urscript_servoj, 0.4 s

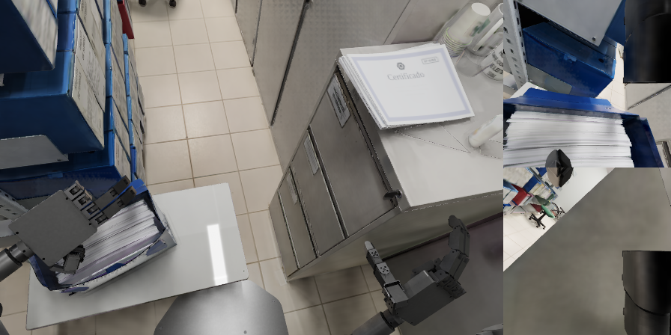R joints 85 -86 28 43 -91 -142 -2, 252 -459 431, 93 -3 -38, 3 100 -1, 162, tips -100 4 163, -213 -171 120, -192 -197 120, -52 -80 42, -35 -101 41. L joints -98 -86 -126 70 -87 -92 -44, 491 321 342, 43 21 -88, 87 -36 34, 168, tips -105 4 160, -204 186 113, -182 211 113, -47 84 40, -29 104 40. Camera 175 27 1191, 42 -19 -89, -22 -97 11
servoj([1.4832, -1.5059, 0.4843, 0.7591, -1.5841, -2.4828, -0.0279]) # right
rq_move(0) # right
set_thumb([-0.100, 0.004, 0.163]) # right
set_index([-0.213, -0.171, 0.120]) # right
set_middle([-0.192, -0.197, 0.120]) # right
set_ring([-0.052, -0.080, 0.042]) # right
set_little([-0.035, -0.101, 0.041]) # right
servoj([-1.7023, -1.4995, -2.1979, 1.2303, -1.5131, -1.6002, -0.7661]) # left
rq_move(0) # left
set_thumb([-0.105, 0.004, 0.160]) # left
set_index([-0.204, 0.186, 0.113]) # left
set_middle([-0.182, 0.211, 0.113]) # left
set_ring([-0.047, 0.084, 0.040]) # left
set_little([-0.029, 0.104, 0.040]) # left

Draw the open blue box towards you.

set_little([-0.035, -0.102, 0.041]) # right
servoj([-1.7365, -1.6870, -2.0774, 1.1585, -1.4398, -1.2375, -0.9510]) # left
set_index([-0.203, 0.186, 0.113]) # left
set_middle([-0.181, 0.210, 0.114]) # left
set_little([-0.029, 0.104, 0.039]) # left
